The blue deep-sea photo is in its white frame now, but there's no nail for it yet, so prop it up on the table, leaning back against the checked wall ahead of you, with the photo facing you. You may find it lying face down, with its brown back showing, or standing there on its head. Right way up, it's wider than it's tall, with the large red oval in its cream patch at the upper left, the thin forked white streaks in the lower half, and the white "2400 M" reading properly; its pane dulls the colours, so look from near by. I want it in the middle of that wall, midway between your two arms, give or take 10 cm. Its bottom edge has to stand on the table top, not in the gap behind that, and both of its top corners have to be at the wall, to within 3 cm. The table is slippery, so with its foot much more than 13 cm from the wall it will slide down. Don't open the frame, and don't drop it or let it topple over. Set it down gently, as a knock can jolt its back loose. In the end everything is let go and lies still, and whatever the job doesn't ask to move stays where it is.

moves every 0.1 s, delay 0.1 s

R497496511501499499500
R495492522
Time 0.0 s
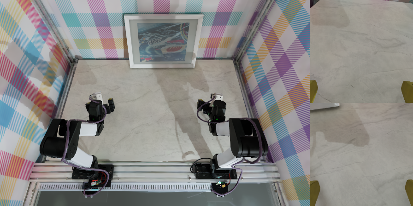C560 R574726383508548587599506487093 L415724385482545587598501520094

R492487536503498498494
R488480546505497498494
R487480547506497497500
R487484545505497497500
R488486545504498497500
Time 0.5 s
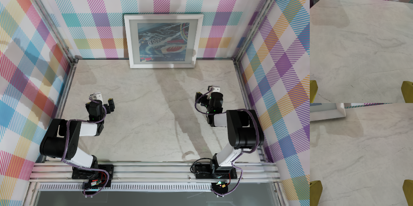C560 R570722398505544589599506491088 L415724385482545587598501520094

R488487544504498496500
R487487545504498496493
R487488545504498496493
R487490544503499496500
R487492544503499496500
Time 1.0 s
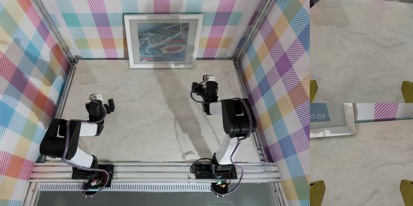C560 R565719415502540591600504496081 L415724385482545587598501520094

R487494545503499497500
R487497544503499497500
R489500543502499497494
R490502539502499497494
R491502534501500497500
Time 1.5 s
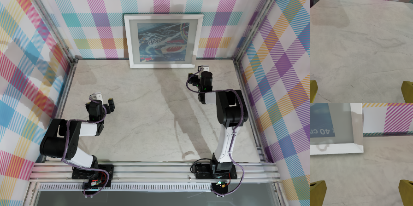C560 R561719431501538593600503498077 L415724385482545587598501520094

R492502529501500497500
R493501522
R495501519
R497502517
R497502516
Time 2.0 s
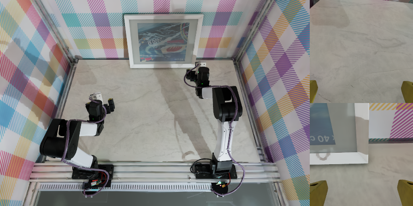C560 R559721439500537593600502499076 L415724385482545587598501520094

R498502515
R498502514
R498501514
R498501514
R498500511
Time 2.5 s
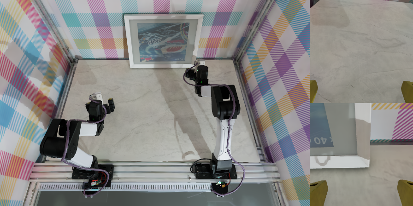C560 R559723443500538593600502499076 L415724385482545587598501520094

R499499509
R499498507
R499497507
R499498507
R499498506
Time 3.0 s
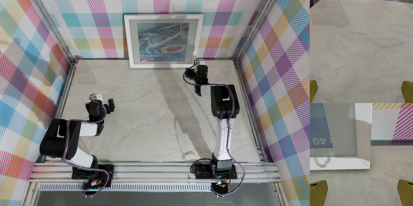C560 R559723444500538593600501499076 L415724385482545587598501520094

R499498505
R498499502
R499499501
hold
hold
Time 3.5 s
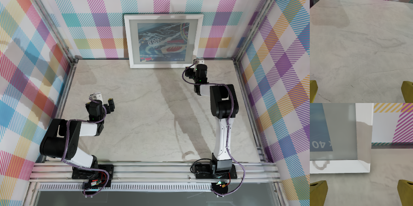C560 R559723446501537593600500499076 L415724385482545587598501520094

hold
R500500510501499500500
R501499519502499500500
R501501529503499501500
R502503530
R502505527
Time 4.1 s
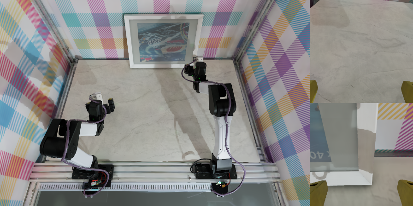C560 R558722453501534594600500499076 L415724385482545587598501520094

R502506519
R502506514499498501500
R503507512
R503507512
R504507510
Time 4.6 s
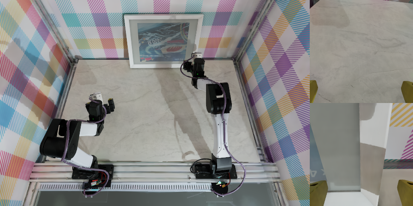C560 R557723461501532595600500499076 L415724385482545587598501520094

R504505507
R505505507
R505504508
R505505509
R505506506
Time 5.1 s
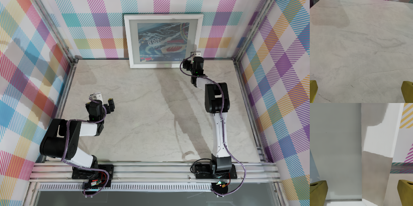C560 R557724465501532595600500499076 L415724385482545587598501520094

R506506504
R506506501
R506507500
R506506500
R506507500
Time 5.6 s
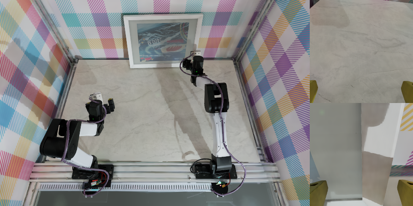C560 R557724466501532595600500499076 L415724385482545587598501520094

R506506500
R505505500
R503503500
hold
hold
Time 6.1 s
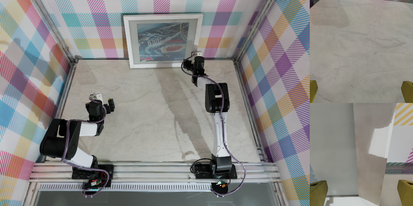C560 R558726466499534594600501501076 L415724385482545587598501520094

hold
hold
hold
R500498500
R500498500
hold
R500498500
hold
R500498500
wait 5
R500499503
R500500505
R500500505
R501501504
R501501502
hold
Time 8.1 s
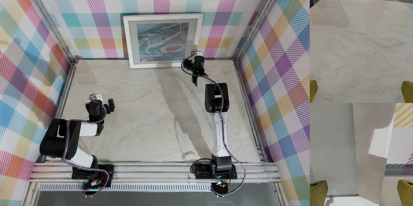C560 R558726467499534594600501501076 L415724385482545587598501520094

R501501502500500500483
R501502502500500500483
R501502502500500500475
R501503501499500500483
R501503501499500500478
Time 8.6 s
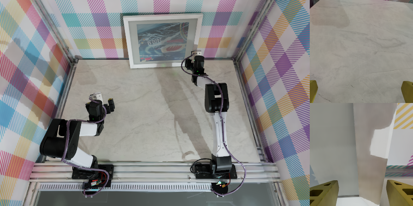C560 R558726467499533594600501501047 L415724385482545587598501520094

R501503501499500500486
R500503501500499500464
R495502500500499500471
R495502500499499500473
R496502500499499500473
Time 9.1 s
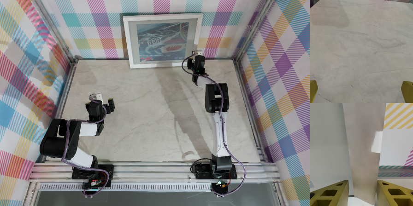C560 R559726468500533594600501500028 L415724385482545587598501520094

R496502500500499500473
R496502499
R496502499
R497502499
R498502499
R499502500
R499502500
R499502500
R499502500
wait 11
R500497498 L503493504501502504500
R501493496501500500490 L505487508501505508500
R501484494503500499490 L510474514502508514500
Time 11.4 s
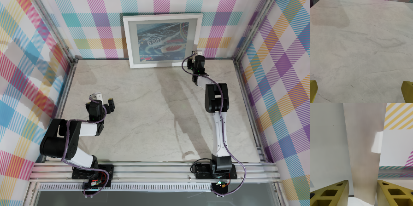C560 R559726468500533595600501500028 L415724385482545587598501519094

R502475491505500499490 L514462520503511520500
R502463488507500498490 L516450523505513523500
R503452486507500497490 L515447522506512526500
R504440485507500495490 L513450517504511527494
R505427485510500495490 L514452515503510528494
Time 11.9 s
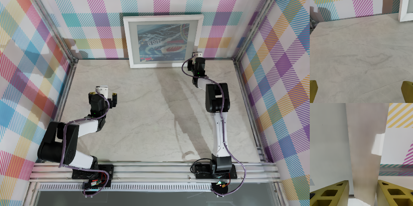C560 R559726465500531595600499500028 L423710392488537592597525503091

R504429490510499495490 L508464509502506521495
R504419489513499493490 L508461508503506521500
R503419493514499493490 L503473504502503516500
R502419495514498493490 L501478504502502511500
R501420499515498494490 L498484503502500507500
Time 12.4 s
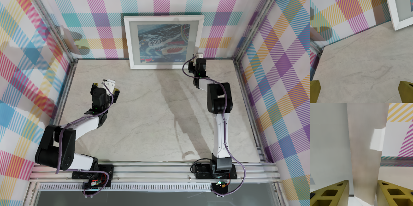C560 R560725461501535594600498500027 L427700395490532594589544494087

R501423500515498494490 L498486502502499504500
R501423500515499494490 L497485503503498503500
R501423500515499494490 L498484503503498502500
R501425500515499495490 L498485503503499501500
R502422495515499495490 L505474504504503508500
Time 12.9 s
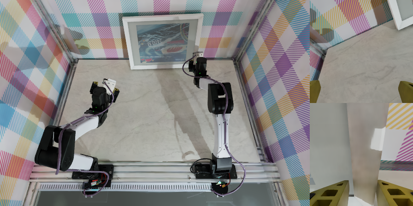C560 R560719460501532595600493502027 L427698396488531594588548495087

R503420488514499495490 L512465505504506515500
R505420483513500495490 L518457506504508521500
R506413479512500493490 L519454505504508524500
R505428485510500497490 L511472502501505518500
R505424482510501496490 L509476500500505519500
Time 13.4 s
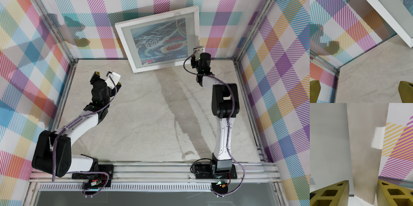C560 R561703455502527596597478504027 L433682398491521597577563493087

R504419479509501495490 L510477499500505520495
R504411473508501493490 L514469499501506522495
R503423480508501496490 L510475499502504516500
R499421478508501495490 L508476498502503515500
R497420476508501495490 L509478498501503516500
